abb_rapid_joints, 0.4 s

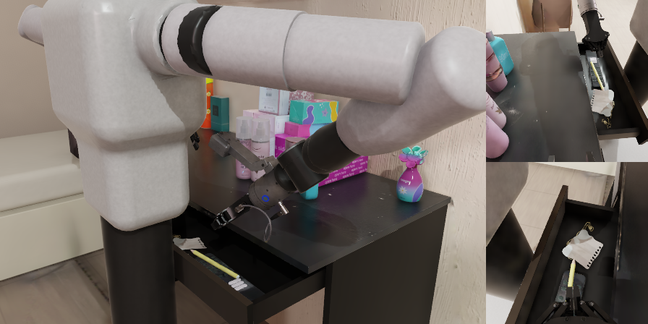R joints 77 69 -127 -129 32 4 25, 146 -40 25, -19 73 -66, 97 24 -1, 0. L joints -31 96 58 -103 -46 -16 -67, 273 275 107, -3 -74 -67, -100 4 0, 43. Camera -311 -697 411, 60 74 -30, 78 -63 0
T_ROB_R: MoveAbsJ [77.3,69.1,-126.9,-128.9,31.8,3.8,25.4], vmax, fine, tool0;
T_ROB_R: g_MoveTo 0.0;
T_ROB_L: MoveAbsJ [-30.6,95.8,58.1,-103.3,-45.7,-16.0,-66.9], vmax, fine, tool0;
T_ROB_L: g_MoveTo 42.7;

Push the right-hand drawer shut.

T_ROB_R: MoveAbsJ [78.5,81.1,-130.0,-127.4,25.5,-6.2,33.2], vmax, fine, tool0;
T_ROB_L: g_MoveTo 44.2;
